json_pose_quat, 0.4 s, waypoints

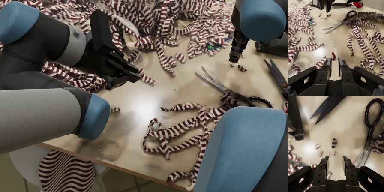R 770 -52 64, -1 0 -100, -99 10 1, 27. L 597 167 110, 34 -61 -72, -87 -49 0, 13. Camera 163 -2 768, 50 16 -85, 31 -95 0
{"right": {"position": [0.770, -0.052, 0.064], "rotation": [0.003, 0.669, -0.743, -0.003], "gripper": 0.027}, "left": {"position": [0.597, 0.167, 0.110], "rotation": [0.191, 0.798, -0.470, 0.324], "gripper": 0.013}}

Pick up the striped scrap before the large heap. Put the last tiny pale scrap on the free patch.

{"right": {"position": [0.772, -0.052, 0.077], "rotation": [0.000, 0.669, -0.743, -0.001], "gripper": 0.028}, "left": {"position": [0.597, 0.168, 0.111], "rotation": [0.194, 0.797, -0.469, 0.328], "gripper": 0.003}}
